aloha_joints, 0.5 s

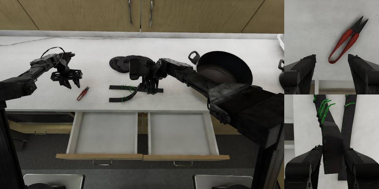R joints 26 35 -5 -159 -43 97, 467 -17 165, 16 36 -92, 98 2 18, 27. L joints 8 53 -23 -3 62 6, 508 372 69, -5 -6 -100, 10 -99 5, 43. Camera 97 -4 766, 46 -1 -89, 1 -100 1
[0.142, 0.928, -0.408, -0.053, 1.075, 0.113, 0.58, 0.458, 0.606, -0.093, -2.772, -0.757, 1.701, 0.36]

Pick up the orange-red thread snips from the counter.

[0.105, 0.912, -0.360, -0.028, 1.026, 0.291, 0.58, 0.349, 0.710, -0.053, -2.750, -0.738, 1.590, 0.19]
